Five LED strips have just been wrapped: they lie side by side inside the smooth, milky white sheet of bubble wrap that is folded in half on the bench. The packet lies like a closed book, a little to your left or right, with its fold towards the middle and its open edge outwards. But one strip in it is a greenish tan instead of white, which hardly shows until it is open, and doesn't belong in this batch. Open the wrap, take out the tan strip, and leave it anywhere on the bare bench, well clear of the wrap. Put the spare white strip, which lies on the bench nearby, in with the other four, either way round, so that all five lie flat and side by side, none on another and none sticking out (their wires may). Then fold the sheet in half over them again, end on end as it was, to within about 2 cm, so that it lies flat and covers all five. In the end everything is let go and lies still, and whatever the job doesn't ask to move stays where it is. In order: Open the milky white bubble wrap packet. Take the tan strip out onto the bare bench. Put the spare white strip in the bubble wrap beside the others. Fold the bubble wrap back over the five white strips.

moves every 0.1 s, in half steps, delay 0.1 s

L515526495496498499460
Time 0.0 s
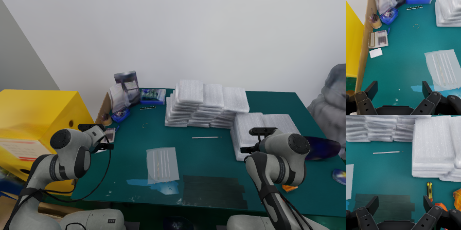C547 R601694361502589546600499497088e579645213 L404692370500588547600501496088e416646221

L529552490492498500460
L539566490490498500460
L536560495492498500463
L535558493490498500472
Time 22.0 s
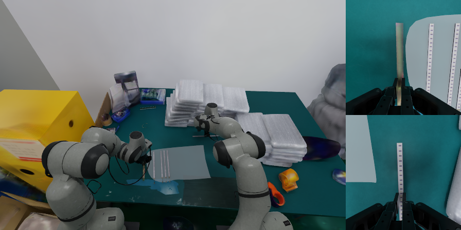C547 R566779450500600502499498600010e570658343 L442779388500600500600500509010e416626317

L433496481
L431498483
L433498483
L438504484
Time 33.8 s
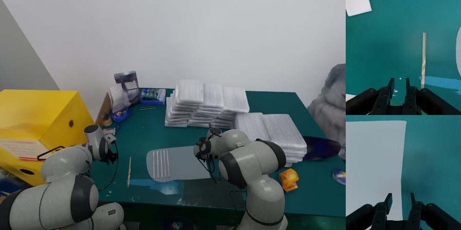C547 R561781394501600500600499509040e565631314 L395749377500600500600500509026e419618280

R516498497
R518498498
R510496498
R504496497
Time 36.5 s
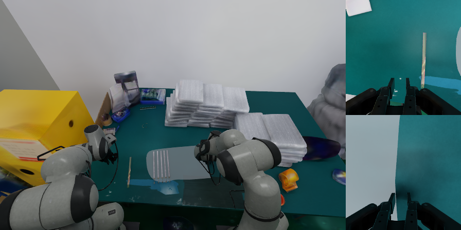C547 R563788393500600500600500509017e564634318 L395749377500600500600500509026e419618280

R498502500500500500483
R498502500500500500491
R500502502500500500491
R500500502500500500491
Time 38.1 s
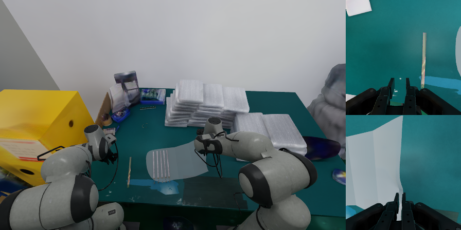C547 R551752393500600501600500509009e576622296 L395749377500600500600500509026e419618280

R429426492
R425432491
R429450492
R437464492
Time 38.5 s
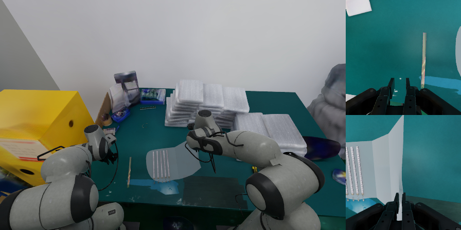C547 R536739392500600501600500509009e577620292 L395749377500600500600500509026e419618280

R446472495
R440474494
R433478493
R433482493
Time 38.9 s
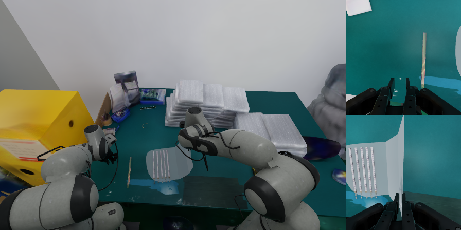C547 R523733390500600501600500509009e574620292 L395749377500600500600500509026e419618280

R434488495
R432490495
R431492493
R431498493
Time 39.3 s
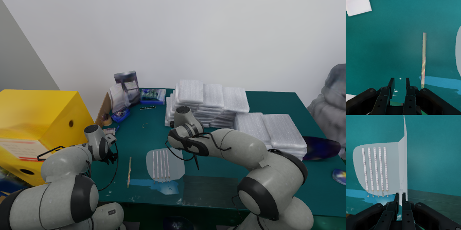C547 R507730389500600501600500509009e568622294 L395749377500600500600500509026e419618280

R431504493
R432508495
R432512495
R434514495
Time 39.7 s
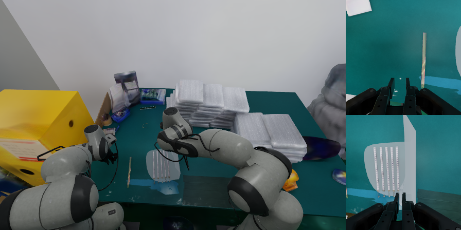C547 R492732388500600501600500509009e562625298 L395749377500600500600500509026e419618280

R436518495
R436524495
R436528497
R438530496
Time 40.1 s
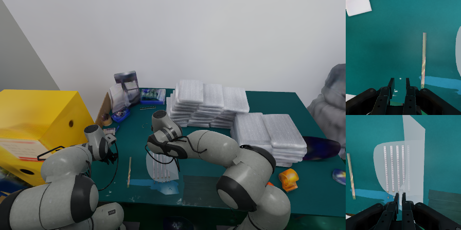C547 R480736386501600500600499509009e555628301 L395749377500600500600500509026e419618280

R440536496
R442540497
R444542497
R449546498
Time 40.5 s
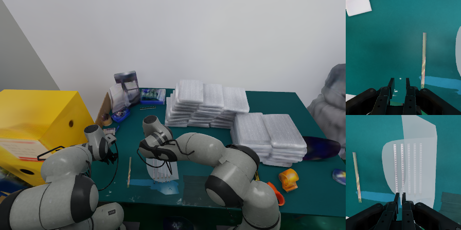C547 R466746385501600500600499509009e546635306 L395749377500600500600500509026e419618280

R453548497
R453550497
R457554498
R461556498
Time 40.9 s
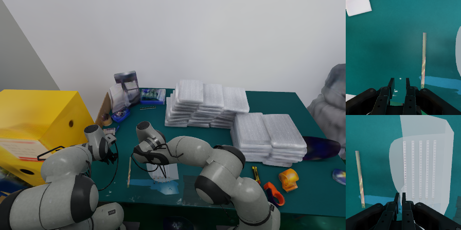C547 R457757384501600500600499509009e538642310 L395749377500600500600500509026e419618280

R465558499
R467560500
R473562499
R478558500
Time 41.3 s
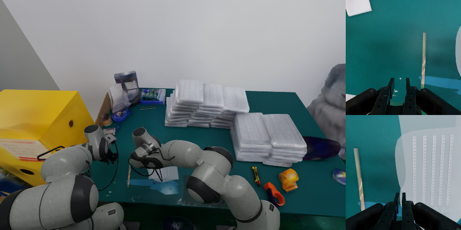C547 R451768384501600500600499509009e533649313 L395749377500600500600500509026e419618280

R486536501
R490526500
R494524499
R492532502
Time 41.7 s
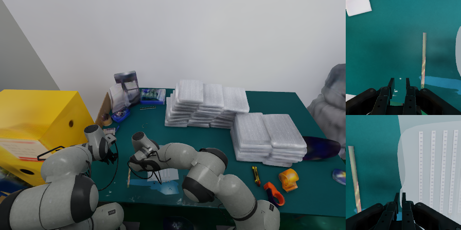C547 R449777383501600500600499509009e529655315 L395749377500600500600500509026e419618280

R492528502
R494516501
R496504501
R498506500
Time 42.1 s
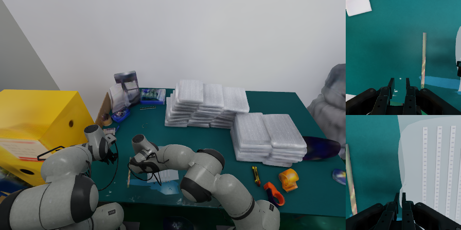C547 R448782383501600500600499509009e528658316 L395749377500600500600500509026e419618280

R498512500
R498516500
R496516501
R496510501
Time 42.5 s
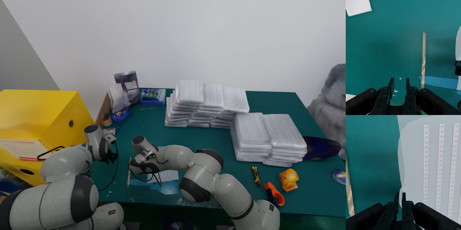C547 R448785383501600500600499509009e527659316 L395749377500600500600500509026e419618280

R496504501498500502521
R498498500500500502521
R500498502500500500521
R500498500500500500512
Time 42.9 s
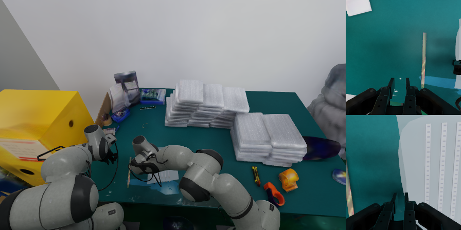C547 R448785384500600500600500509027e527660317 L395749377500600500600500509026e419618280

hold
hold
hold
R504456497
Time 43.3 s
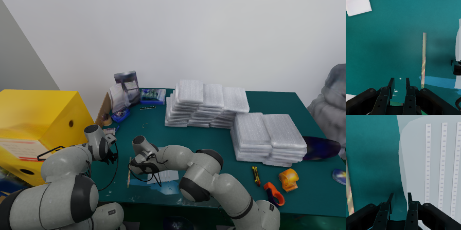C547 R448785384500600500600500509030e528657316 L395749377500600500600500509026e419618280

R507412493
R525386473
R540398455
R545418450
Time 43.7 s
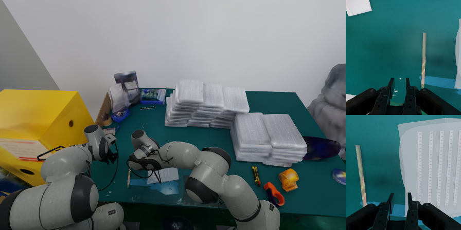C547 R450767380500600500600500509030e533648312 L395749377500600500600500509026e419618280

R543414451
R539420460
R534434465
R515474485
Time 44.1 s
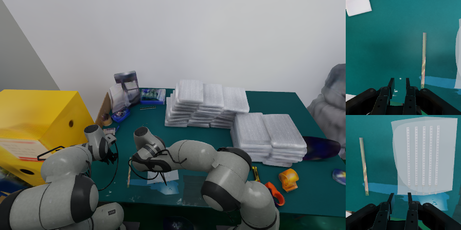C547 R458749371499600500600501509030e543635303 L395749377500600500600500509026e419618280

R505498495
R498508502
R498502502
hold
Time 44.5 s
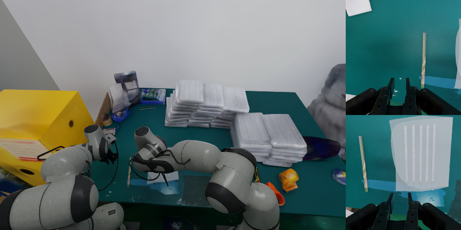C547 R459748369500600500600500509030e546633301 L395749377500600500600500509026e419618280

hold
hold
hold
hold
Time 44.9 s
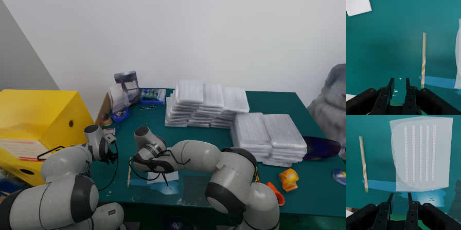C547 R459747370500600500600500509030e546633301 L395749377500600500600500509026e419618280

hold
hold
hold
hold
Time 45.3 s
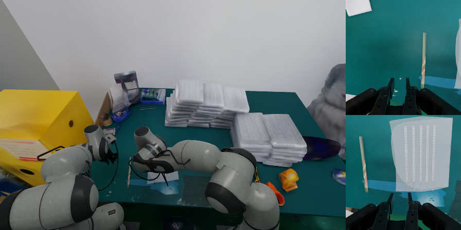C547 R459747370500600500600500509030e546633301 L395749377500600500600500509026e419618280

hold
hold
hold
hold
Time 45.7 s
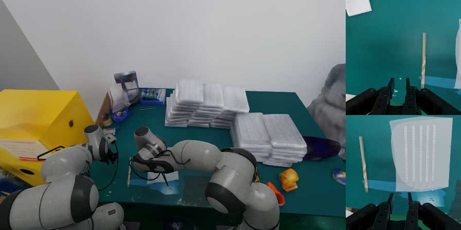C547 R459747370500600500600500509030e546633301 L395749377500600500600500509026e419618280

done
